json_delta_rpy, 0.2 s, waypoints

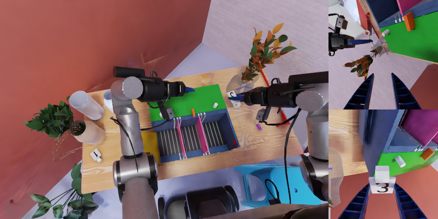R 464 -207 227, 44 46 -77, -28 88 37, 45. L 493 8 315, 10 -82 -56, 42 54 -73, 35. Camera 199 138 895, 37 -2 -93, -19 -98 -5

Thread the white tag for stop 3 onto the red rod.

{"right": {"position": {"x": 1.4, "y": 5.4, "z": 0.1}, "rotation": {"roll": 0.0, "pitch": -1.0, "yaw": 1.0}, "grip": 0.00}, "left": {"position": {"x": -0.1, "y": -0.1, "z": 0.0}, "grip": 0.35}}
